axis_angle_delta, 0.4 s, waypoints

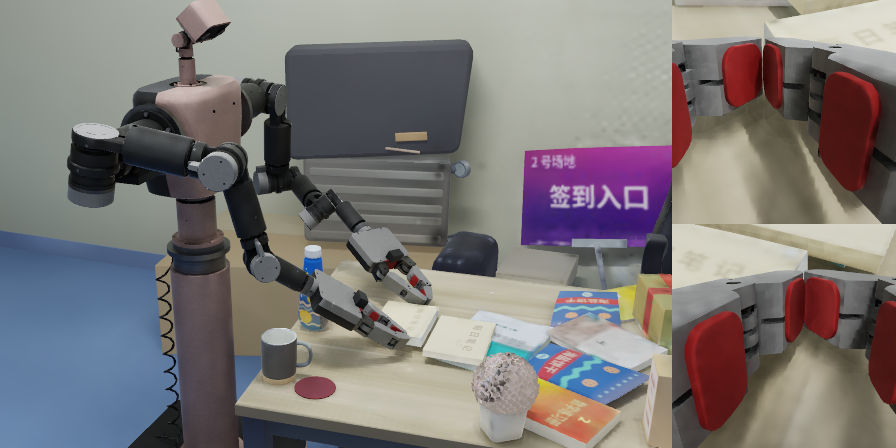R 574 -53 32, 71 42 -56, 45 -89 -9, 12. L 574 143 29, 75 -44 -48, -47 -88 8, 12. Camera 993 -1679 931, -32 88 -34, 94 34 0

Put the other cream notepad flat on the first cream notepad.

right position: 0.1 0.2 2.1; rotation: 0.79 -0.08 0.61 1.6; gripper: 1.2
left position: 0.2 -0.3 2.2; rotation: -0.99 0.09 -0.10 1.1; gripper: 1.2
